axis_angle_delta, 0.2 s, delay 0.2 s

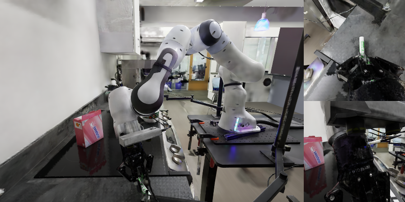R 519 422 28, -28 43 -86, 85 53 -1, 18. Camera 490 814 433, -1 -96 -27, -100 1 0

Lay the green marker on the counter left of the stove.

position: 0.7 0.5 -1.8; rotation: -0.34 -0.28 -0.89 1.6; gripper: 0.0
